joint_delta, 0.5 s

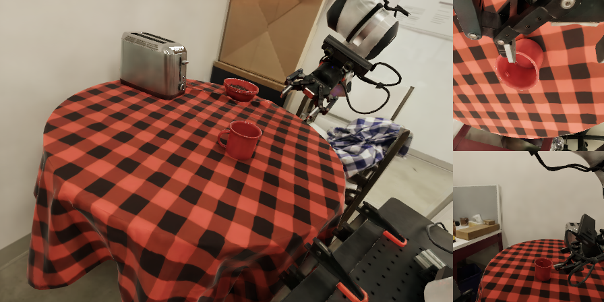R joints -14 32 -22 -109 49 89 5, 474 -116 160, -8 84 -54, -93 -26 -27, 88. Camera 168 407 345, 59 -60 -54, -59 -77 22

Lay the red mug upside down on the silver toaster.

R425669544618611417607500
